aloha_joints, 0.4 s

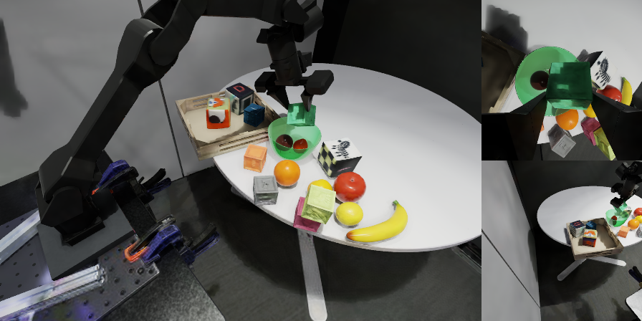R joints -4 139 129 -62 12 -19, 538 -75 170, 28 -23 -93, 18 -94 29, 52. Camera 73 -383 501, 47 53 -70, 75 -66 0
[-0.070, 2.420, 2.250, -1.089, 0.216, -0.327, 0.60]

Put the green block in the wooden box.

[-0.066, 2.423, 2.285, -1.114, 0.220, -0.323, 0.55]
